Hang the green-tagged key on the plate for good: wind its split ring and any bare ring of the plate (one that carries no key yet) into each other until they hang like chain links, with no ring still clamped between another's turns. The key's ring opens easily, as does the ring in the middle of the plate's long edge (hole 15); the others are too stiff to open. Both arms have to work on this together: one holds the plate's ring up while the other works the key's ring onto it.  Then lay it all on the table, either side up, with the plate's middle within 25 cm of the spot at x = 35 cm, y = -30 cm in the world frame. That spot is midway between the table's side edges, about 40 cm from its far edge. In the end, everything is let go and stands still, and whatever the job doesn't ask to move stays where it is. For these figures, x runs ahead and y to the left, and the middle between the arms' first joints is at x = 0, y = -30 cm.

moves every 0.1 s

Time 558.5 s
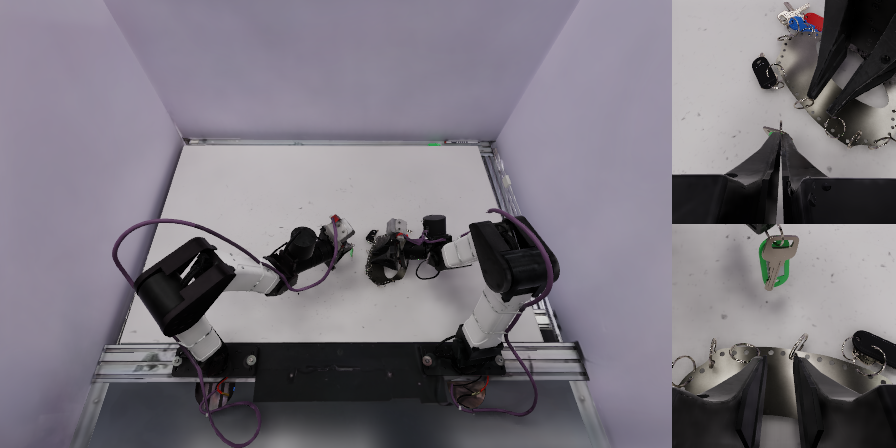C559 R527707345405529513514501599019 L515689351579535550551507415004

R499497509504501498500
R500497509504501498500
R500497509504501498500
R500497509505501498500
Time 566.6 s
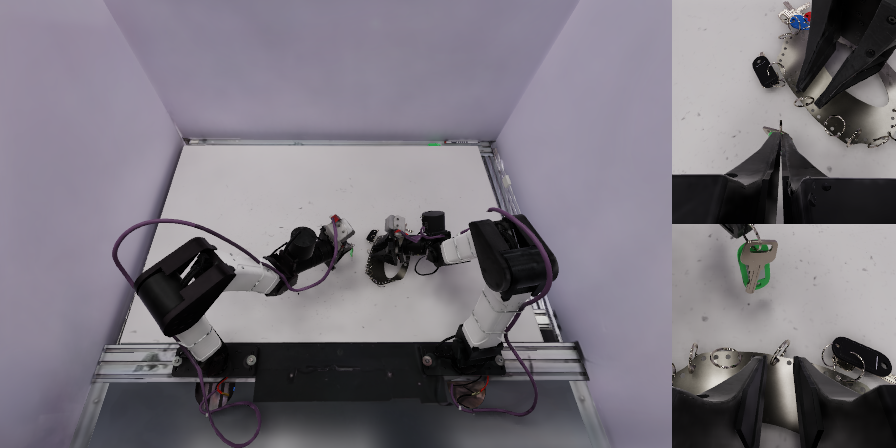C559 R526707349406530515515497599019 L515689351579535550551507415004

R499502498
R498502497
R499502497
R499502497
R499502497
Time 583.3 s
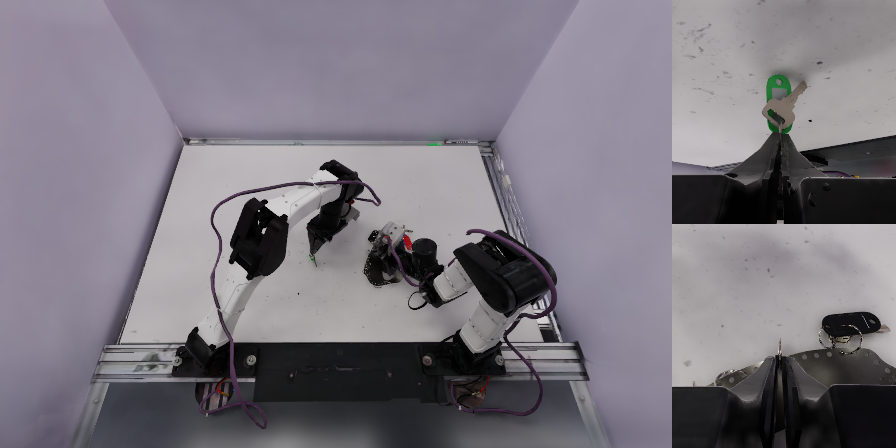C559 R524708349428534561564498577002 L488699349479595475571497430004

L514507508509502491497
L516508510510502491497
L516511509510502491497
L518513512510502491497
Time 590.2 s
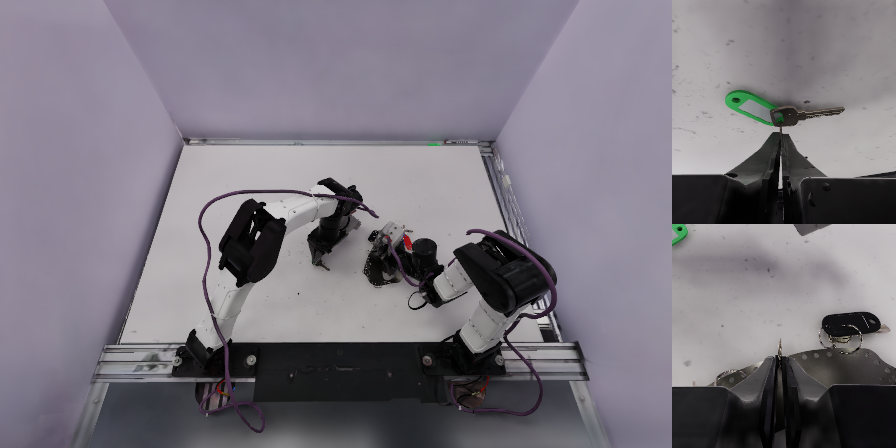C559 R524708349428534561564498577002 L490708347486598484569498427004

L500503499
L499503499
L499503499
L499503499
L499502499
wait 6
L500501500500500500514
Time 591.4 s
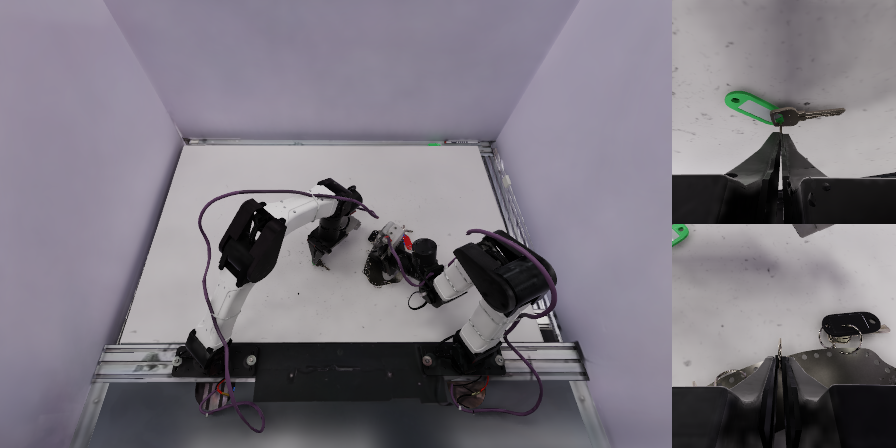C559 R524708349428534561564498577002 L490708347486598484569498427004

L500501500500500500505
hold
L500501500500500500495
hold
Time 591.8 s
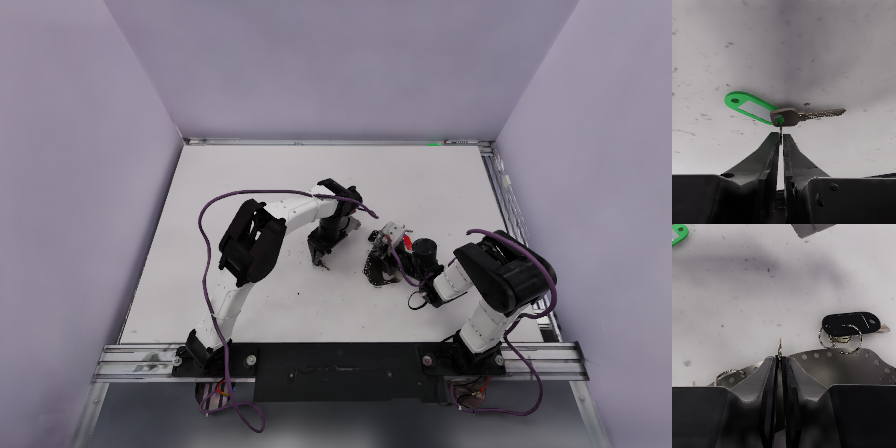C559 R524708349428534561564498577002 L490709347486598484569498427005

hold
hold
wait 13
L499500499500500500506
L498500497501500499506
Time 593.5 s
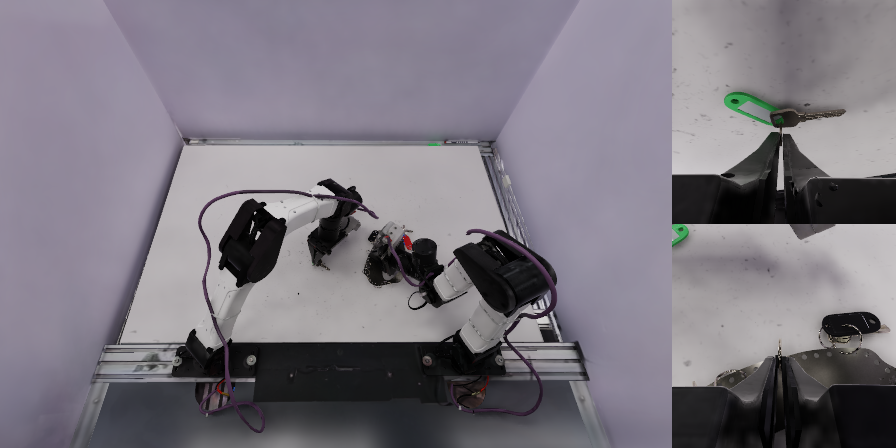C559 R524708349428534561564498577002 L490709347486598484569498427008

L498500497505500495505
L499497498509500492500
L503491503515500487500
L508487509519500483500
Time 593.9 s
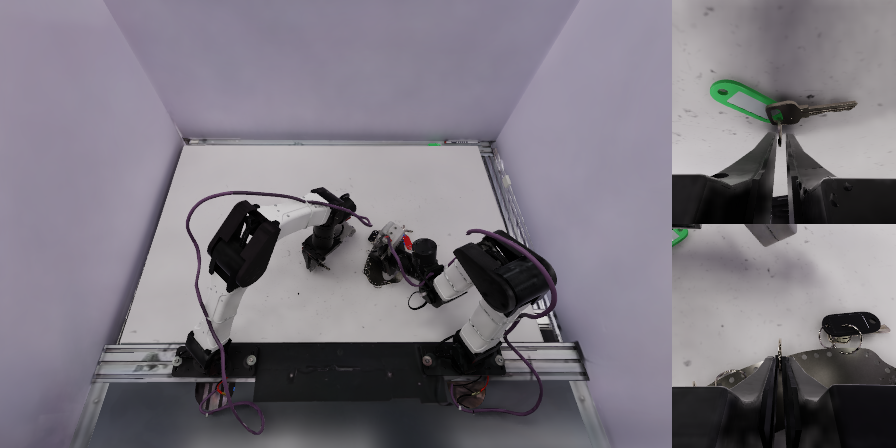C559 R524708349428534561564498577002 L486711343489599487568498427010

L510490511520500482500
L511492512520499482500
L512494514520499482500
L512494514520499481500
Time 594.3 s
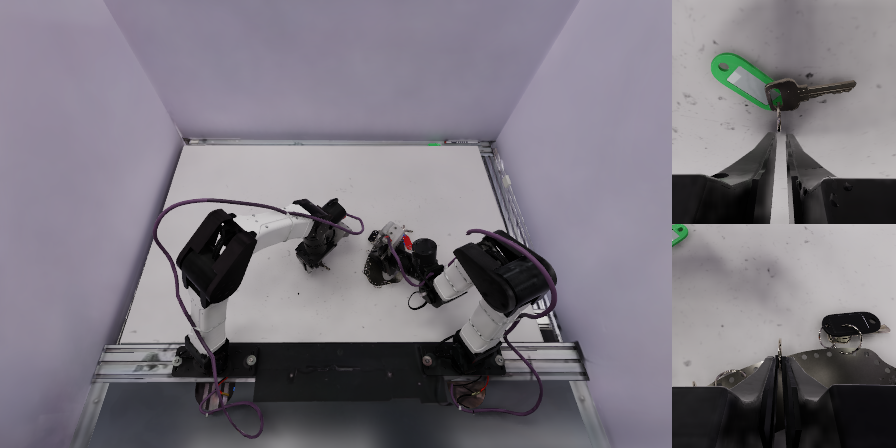C559 R524708349428534561564498577002 L485710342502600502568500427010

L513492515521499481500
L514491516521499480500
L515490517517499484500
L515490518513499488500
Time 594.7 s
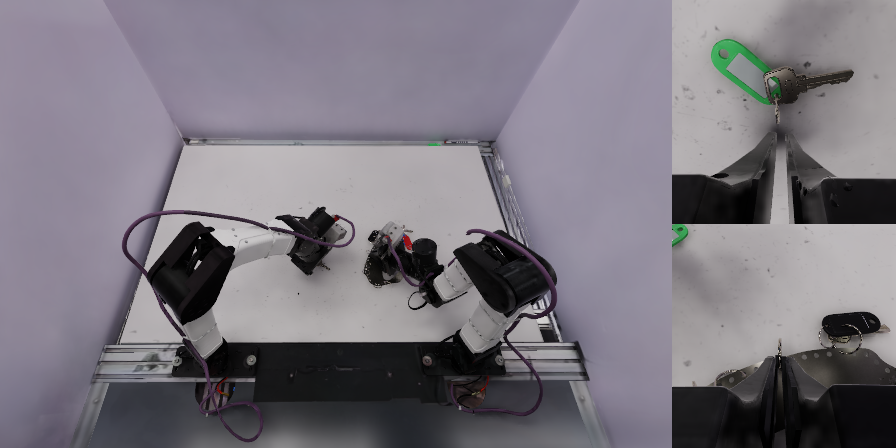C559 R524708349428534561564498577002 L485710342515598515568501427010

L515490518509499492500
L511492514507499494500
L508493510505499496500
L507493509504499496500
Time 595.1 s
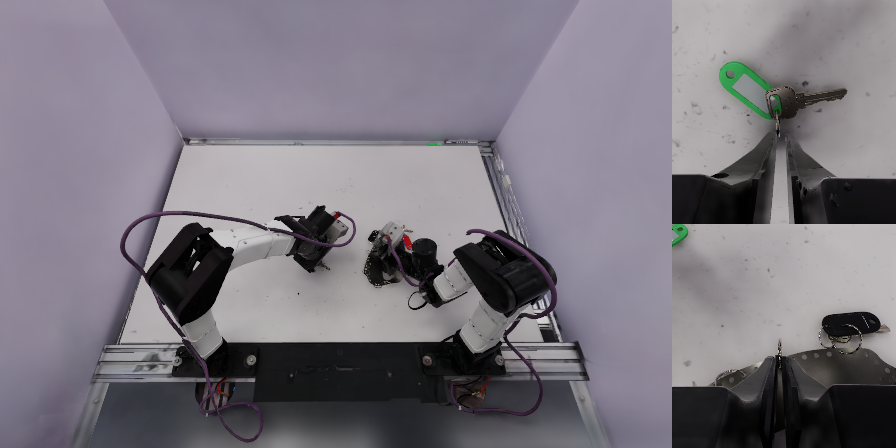C559 R524708349428534561564498577002 L488709344519596519568501427010

L505493508503499497500
L504494506503499498500
L503495504
L502496503
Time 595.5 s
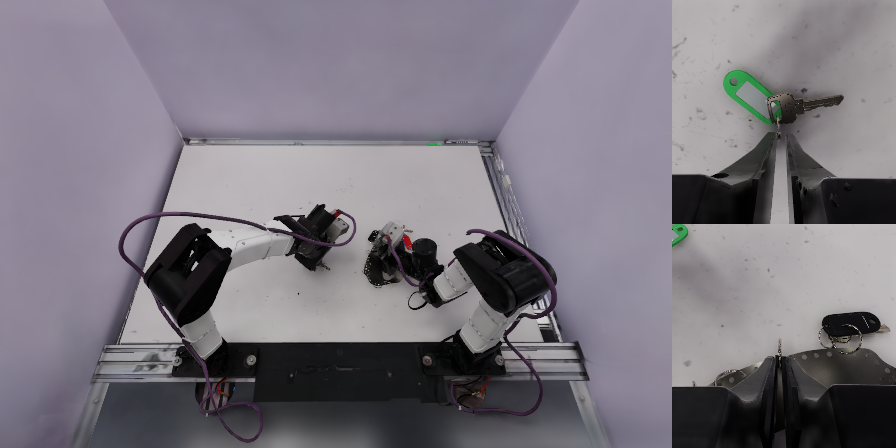C559 R524708349428534561564498577002 L489708345521596521568502427010

L500498502
hold
hold
L499499501505500495500
L499498501511500491500
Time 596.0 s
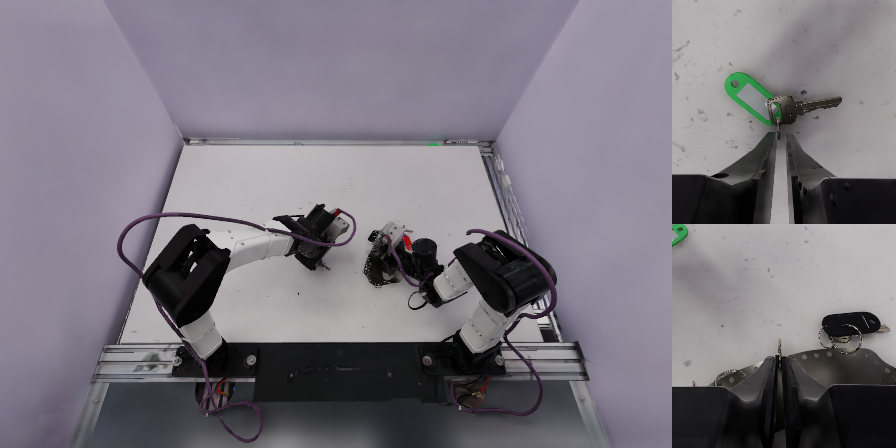C559 R524708349428534561564498577002 L489707345522595523568502427010

L499499499515500487500
L501500500517500485500
L504500505519500483500
L506500508520500482500
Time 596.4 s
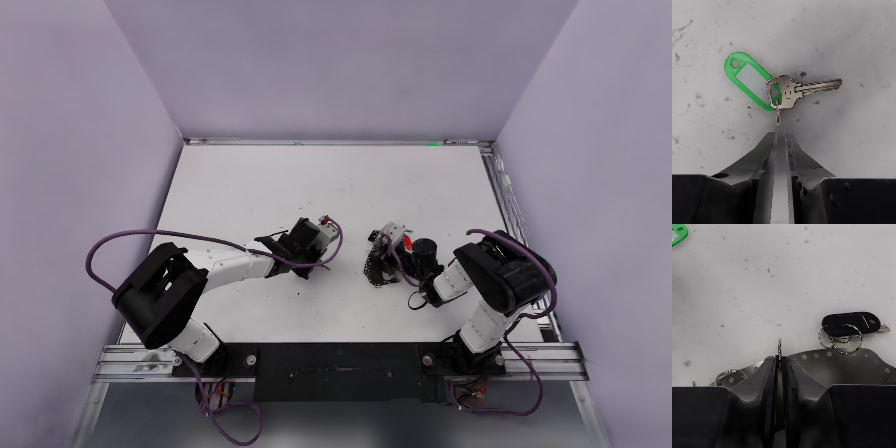C559 R524708349428534561564498577002 L486707342534587536569503427010

L507499509520500482500
L509496510521500481500
L509494510521500481500
L507495509520500482500
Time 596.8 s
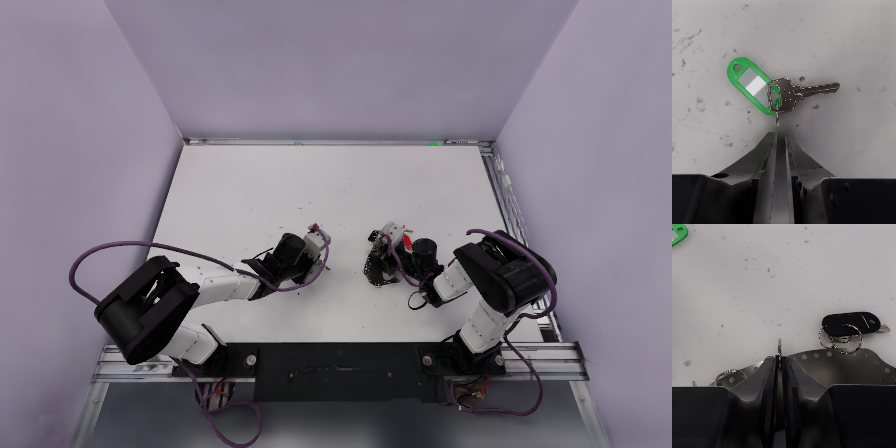C559 R524708349428534561564498577002 L487707343547572550569505428010

L506496508519500483500
L505497506518500484500
L505498505513500488500
L505498505508500493500
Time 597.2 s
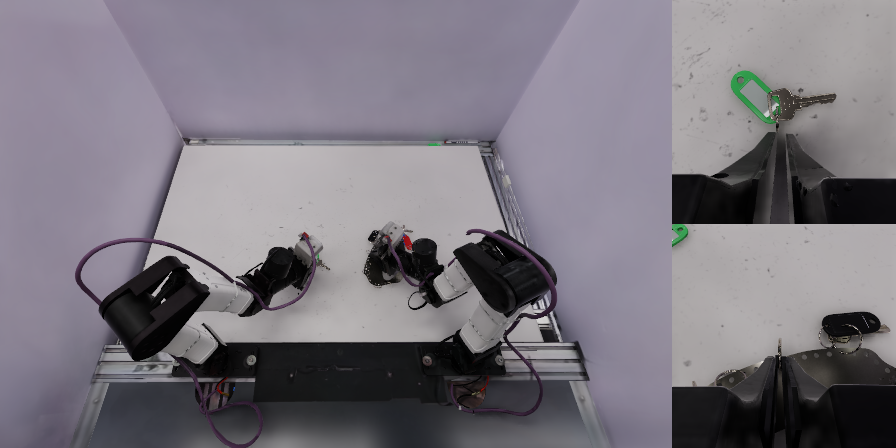C559 R524708349428534561564498577002 L487706343556557560570506429010

L503499504504500497500
L502500502
L500503501
L499505500
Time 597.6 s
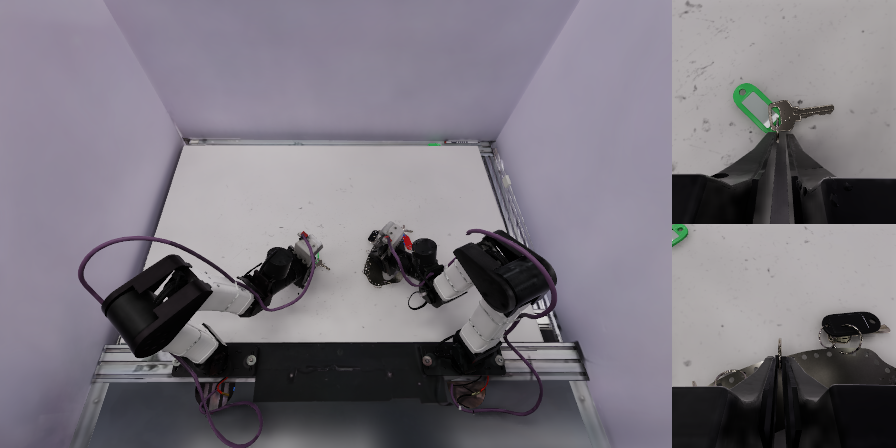C559 R524708349428534561564498577002 L488704345558553562570506429010

L498506499
L498506498
L498504498
hold
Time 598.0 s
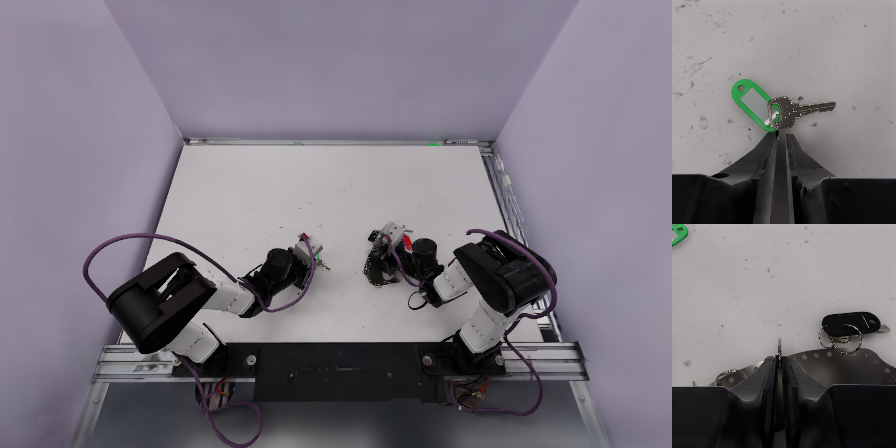C559 R524708349428534561564498577002 L488706344558554562570506429010

hold
hold
L499501500504500497500
L498501500507500493500
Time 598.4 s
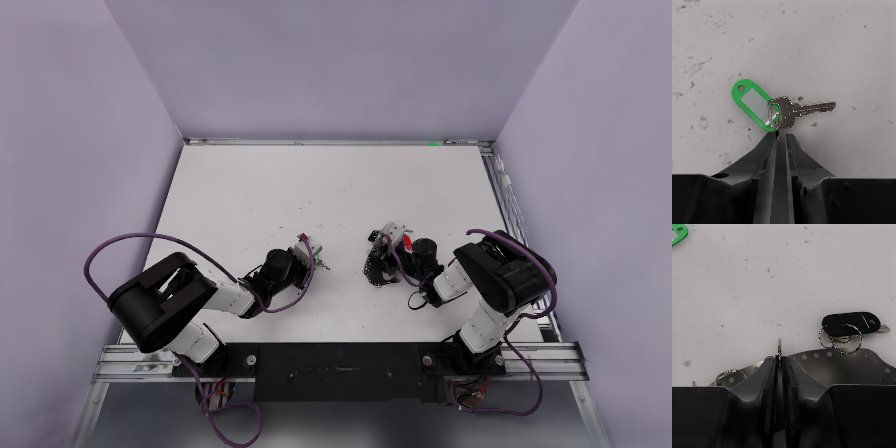C559 R524708349428534561564498577002 L488706344559552562570506429010

L498500500511500490500
L499500500512501489500
L499500500512500490500
L499499501510500492500
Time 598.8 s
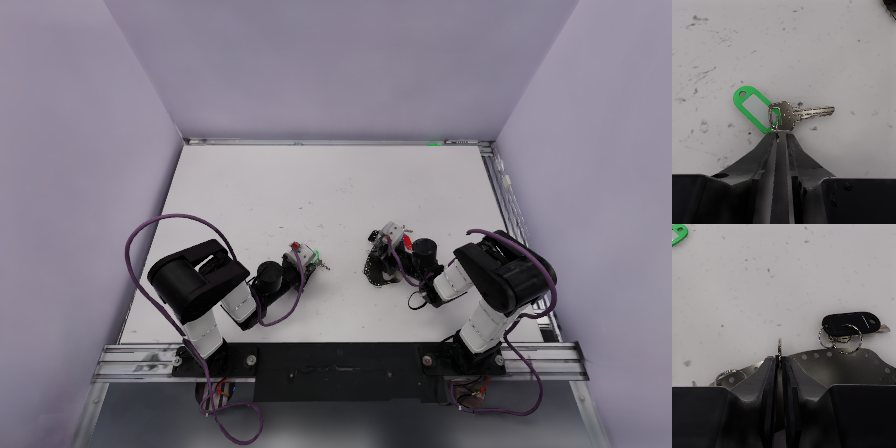C559 R524708349428534561564498577002 L488705344564536568571507430010

L499500500506500495500
L499500500502500498500
hold
hold
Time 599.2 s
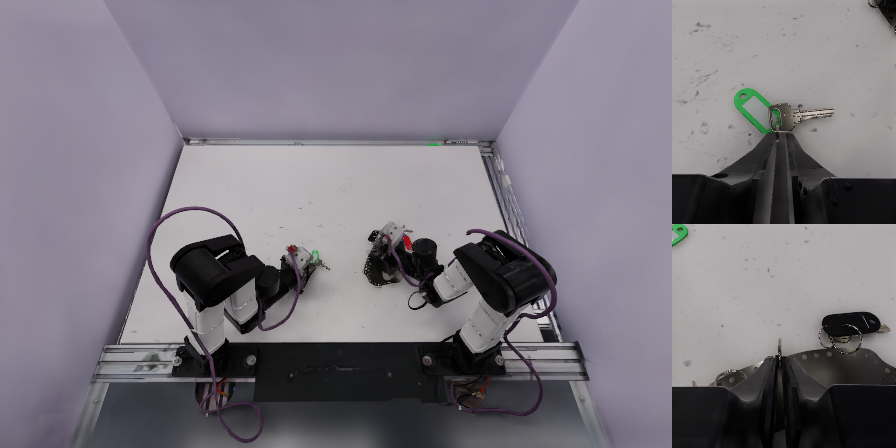C559 R524708349428534561564498577002 L488705344565532569571507430010

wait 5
L499501501
L498500503498500502500
L499500503
L499501502
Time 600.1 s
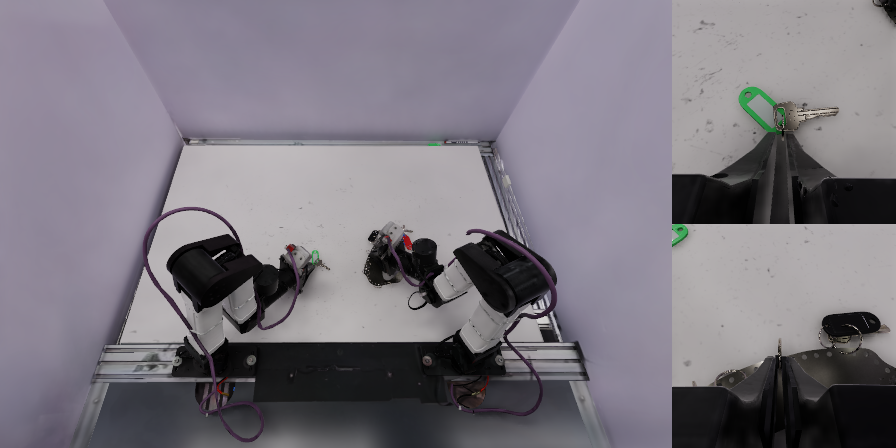C559 R524708349428534561564498577002 L487705344564533569572507431010

hold
L502501501
L502501501
L502501501
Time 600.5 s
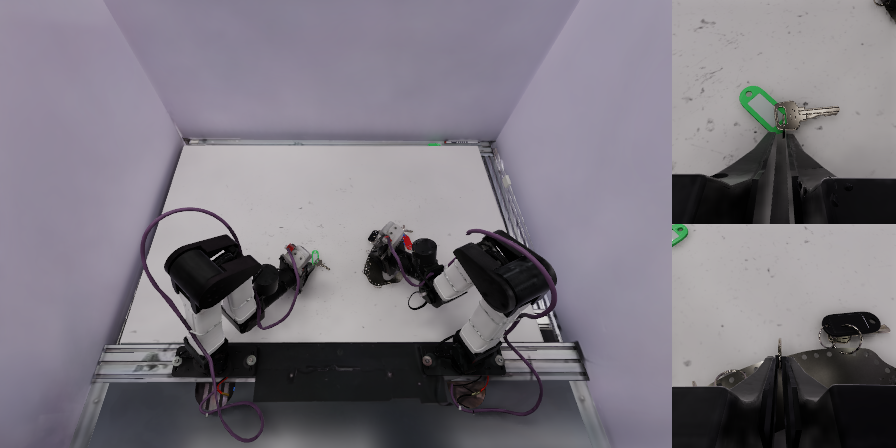C559 R524708349428534561564498577002 L487705344564533569572507431010

L502501501
L502501501
L502501501
hold
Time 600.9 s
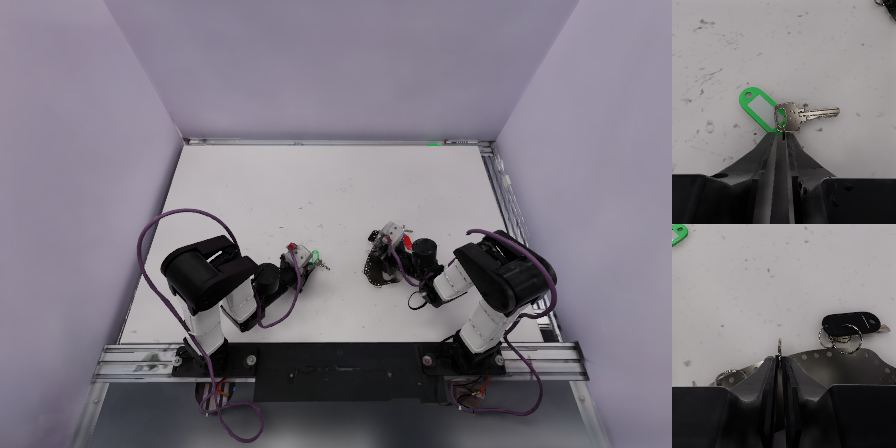C559 R524708349428534561564498577002 L487705345564534569572507431010

hold
hold
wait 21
L500500499500500500495
L500500499500500500495
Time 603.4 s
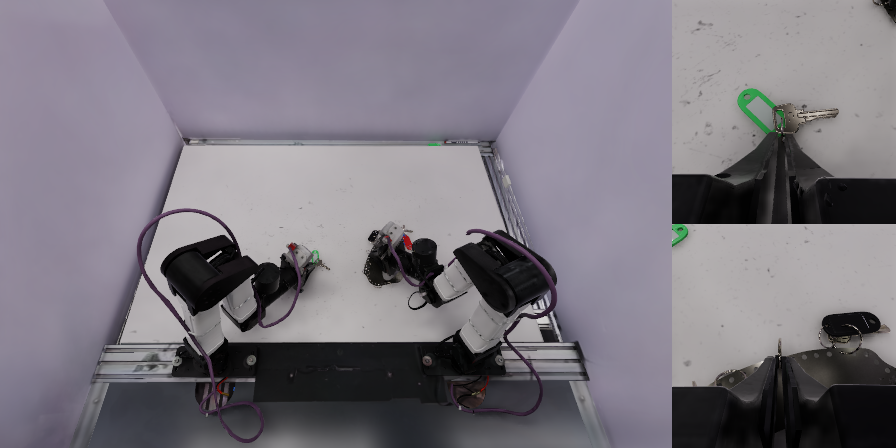C559 R524708349428534561564498577002 L488705345565534568571507430006

hold
L497500502
L497500502
L498500501
L498500501501499500496
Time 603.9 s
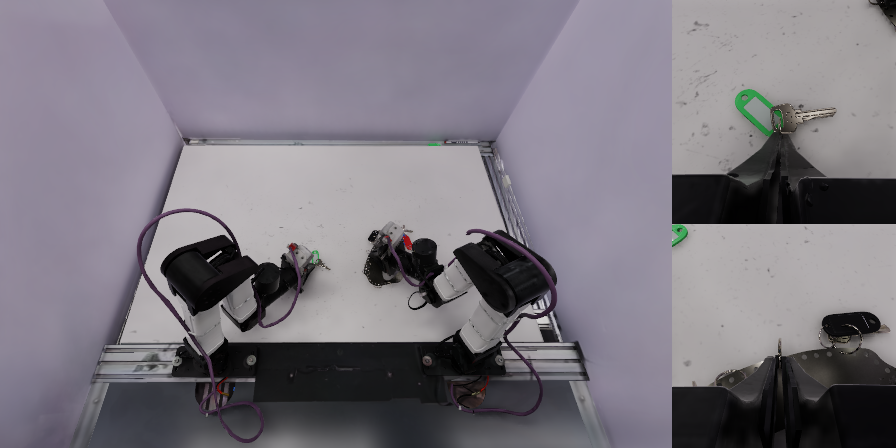C559 R524708349428534561564498577002 L488705344565534568570506429003

L498500501
L498500501
hold
hold
hold
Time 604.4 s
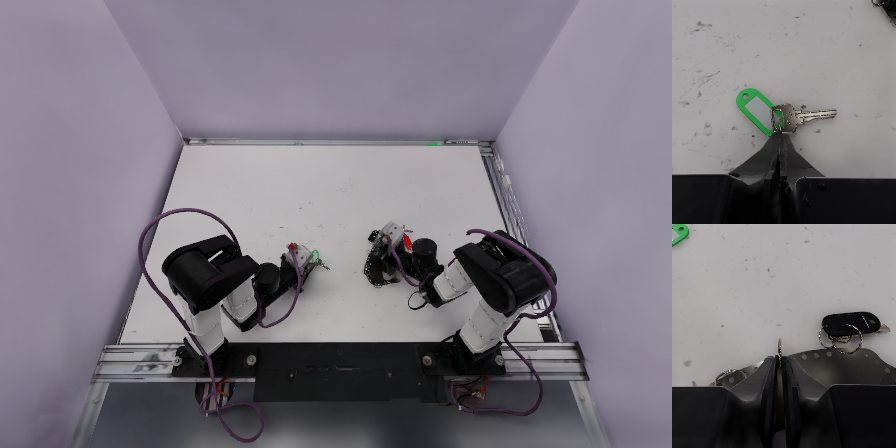C559 R524708349428534561564498577002 L488705345564534569571507430002

hold
hold
hold
hold
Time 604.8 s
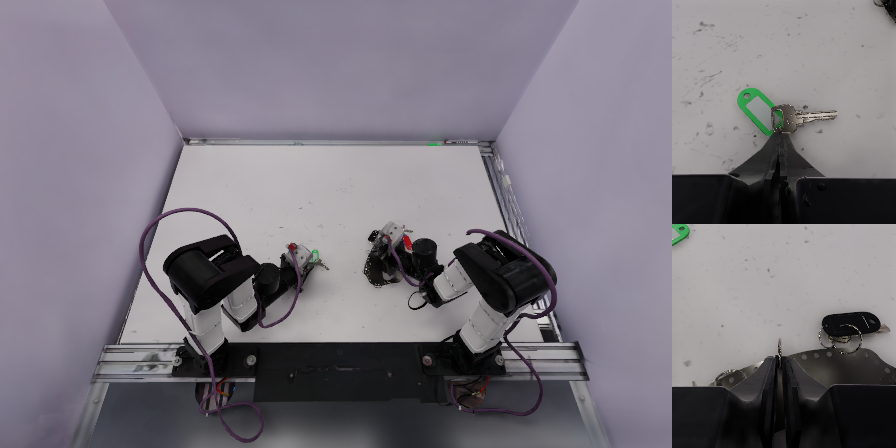C559 R524708349428534561564498577002 L487705345564533569571507430002

hold
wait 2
R500499500500498500499 L504496503497501502498
R500498499500495500499 L507492507496503504499
R499497499500492500499 L509486509494504506499
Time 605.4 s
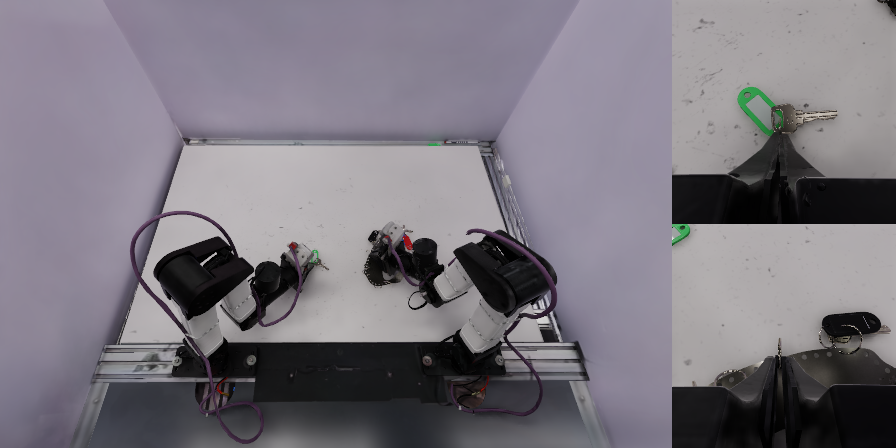C559 R524708349427534560563498578002 L487705345563536568571508430002

R499496499500490500499 L510480510493505506499
R498495500500490499499 L507475507492505506499
R498494500500489499499 L504475501491506506499
R498492501501489500499 L511484501492512507499
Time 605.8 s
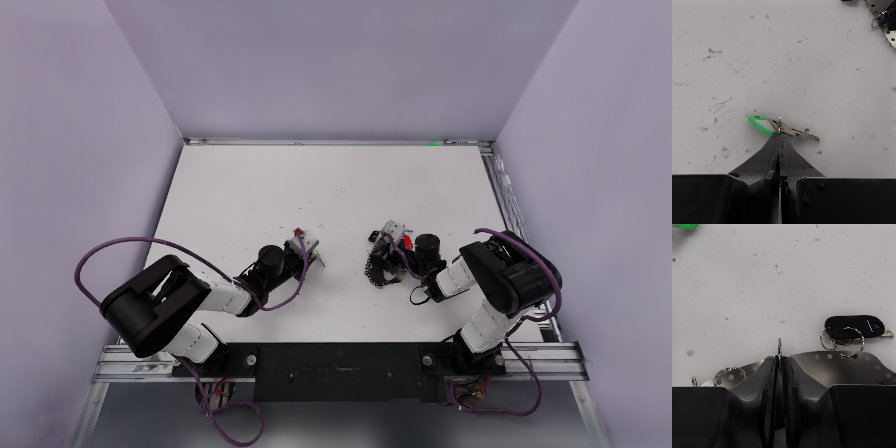C559 R525708349423536553557499582002 L489696348563542565569508428002

R498491501501488500499 L519492504493517508499
R497490501502488501499 L526498507494522507499
R496489501503488501499 L529498508495525506499
R496487501503488501499 L529494508497526503499
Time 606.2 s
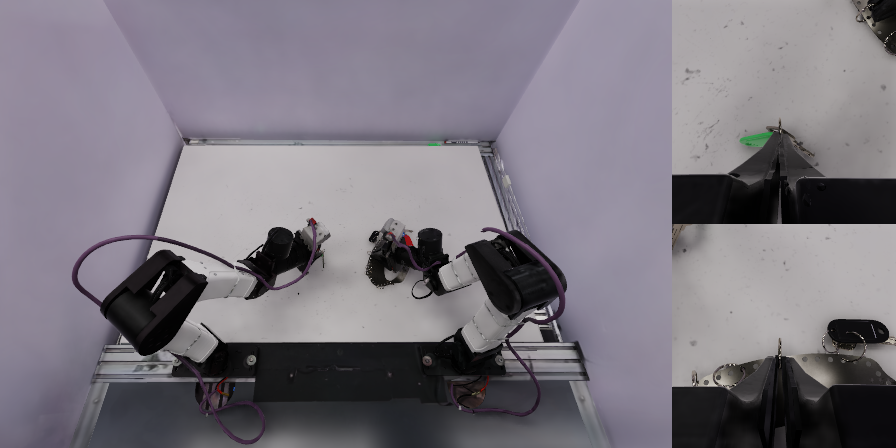C559 R526708348419537546550500587002 L495698351568552551555509417002

R496486502504488501499 L529490508498527501499
R496485502504488502499 L529486508499527498499
R496484503504487502499 L528484507500528497499
R496483503505487503499 L526483507500528495499
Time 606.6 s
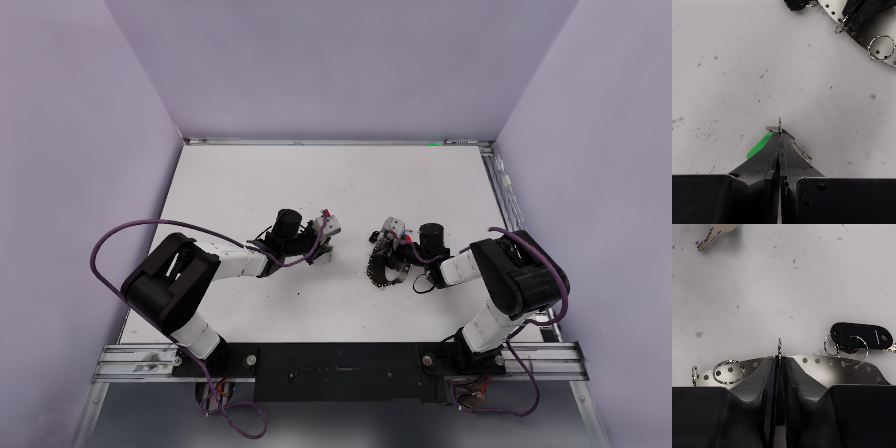C559 R526707348416538538542502591002 L502697354577555534536507407002

R495482504505487503499 L525482506500528494499
R495482504506487503499 L523480506500527492499
R495481504506487503499 L522479505500527491499
R495482503506487503499 L519484501500528493499
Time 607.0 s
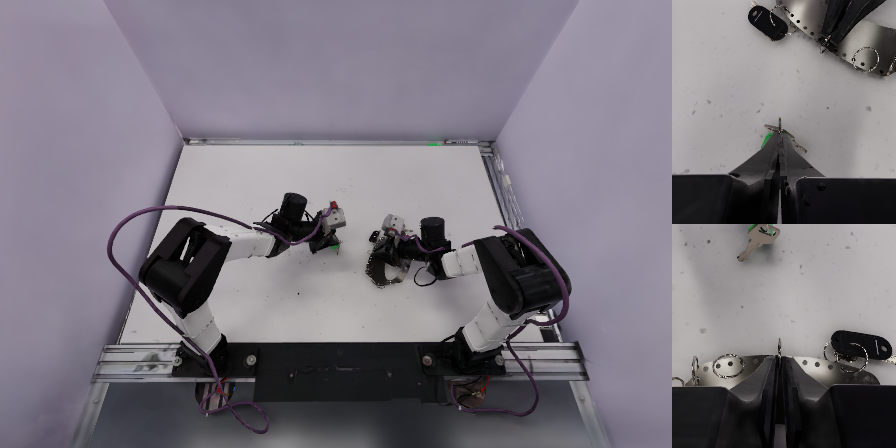C559 R526706348413538531534502594002 L508696357584552516515506401002

R495484503505487503499 L516490498499530495499
R496485502505487503499 L513493494499531496499
R496486502504487503499 L511494491498531495499
R496489501504487503499 L511496488498524494499
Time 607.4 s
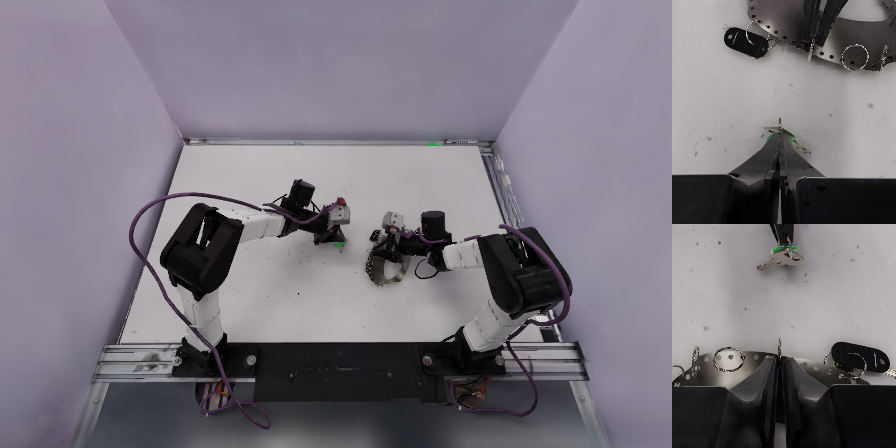C559 R526704348410537524526500597002 L512697359585552495490506401002

R496491501503487503499 L513497486497516494499
R496493500502489503499 L515497486497510494499
R497493499502492504499 L519496490498507495499
R497493499502494504499 L518492493499505494499
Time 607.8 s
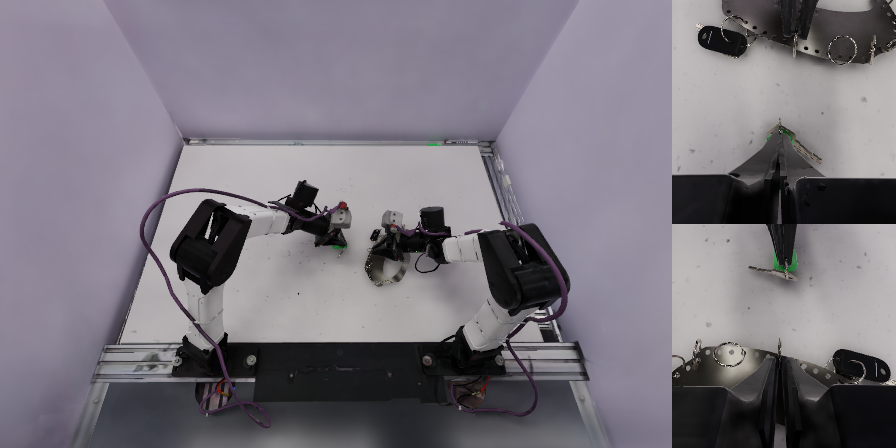C559 R527704348409538518519499598002 L512700357584552489484504401002

R497493499502495504499 L518491495500505494499
R497493500502496504499 L516491498500504494499
R497493501502497503499 L515493499499503494499
R497494502502498502499 L515495498499502495499
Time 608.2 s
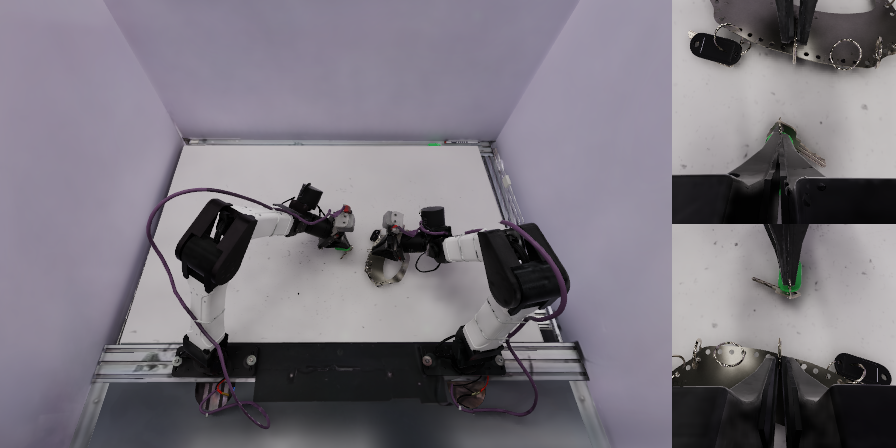C559 R526703348408535515516499599002 L515702356585552487482505402002

R498495503 L514493498499502495499
R499497502 L513495497499502495499
L512497497498502496499
L511498497498502496499
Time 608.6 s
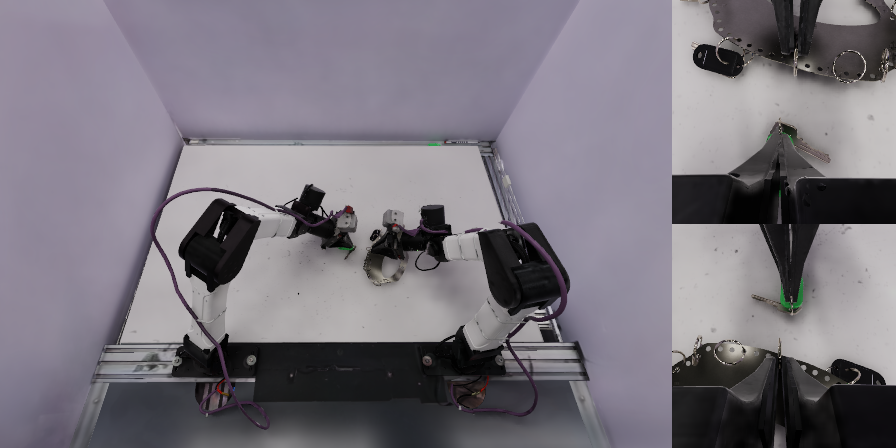C559 R526702348407534515515498599002 L517702356586550488482507402002

L509498496497502497499
L507498495497502498499
L506498494496502498499
L506498494496502498499
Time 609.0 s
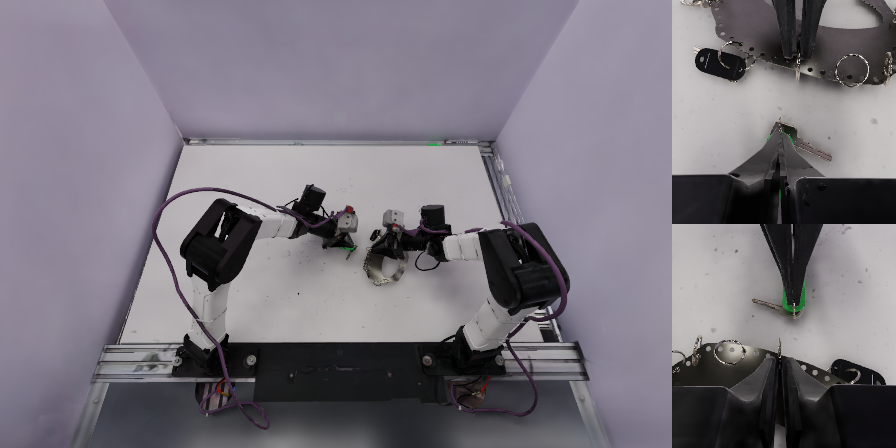C559 R526702348407534515515498599002 L518703356586549488482508402002

L505498494496502498499
L505498494496502498499
L505498494496502499499
L504498495497502499499
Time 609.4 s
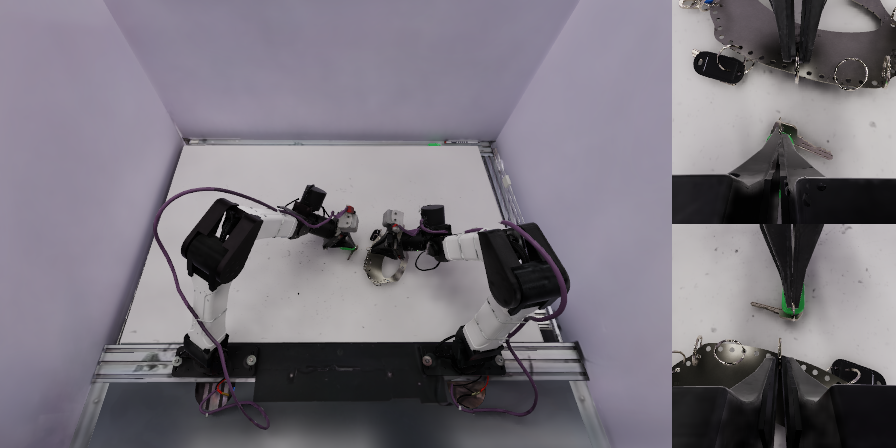C559 R526702348407534515515498599002 L519703356587548487481507402002

L503498496497501499499
L501498497
L499498499
hold
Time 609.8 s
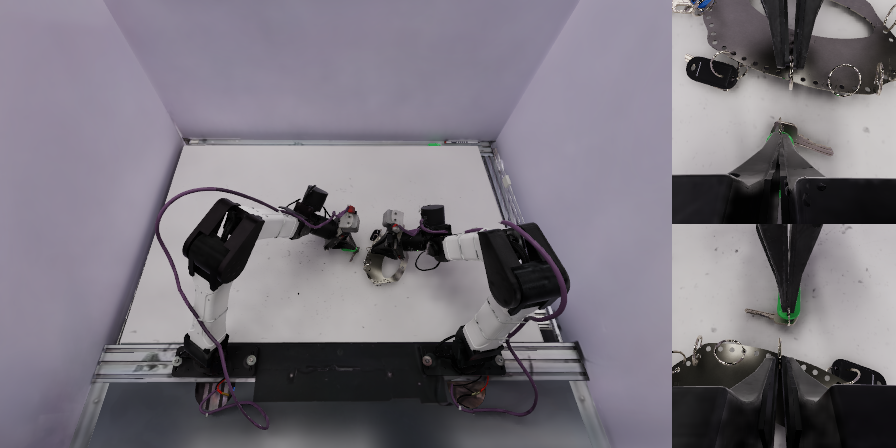C559 R526702348407534515515498599002 L519702355587548485480505402002

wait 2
L499498501
L499498501
L500498502
L500498501
L500498501
L500498501
L500499501
L500499501
hold
L501498500499501501499
L503498499497501502499
L505497498496502503499
